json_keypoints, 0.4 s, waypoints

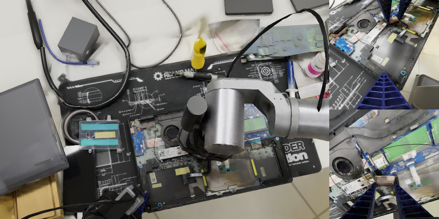R 335 -111 29, 2 5 -100, -56 -83 -5, 37. L 286 42 26, 37 -68 -63, -88 -47 -1, 0. Camera 208 20 933, 28 -9 -96, -31 -95 0
{"right": {"points": [332.3, -117.5, 149.0, 350.9, -87.7, 30.7, 318.8, -135.2, 27.6]}, "left": {"points": [241.7, 123.8, 101.6, 277.0, 37.4, 25.5, 294.7, 46.8, 25.7]}}

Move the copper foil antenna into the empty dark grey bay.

{"right": {"points": [323.1, -109.3, 165.9, 341.3, -80.5, 47.9, 312.1, -124.1, 44.5]}}
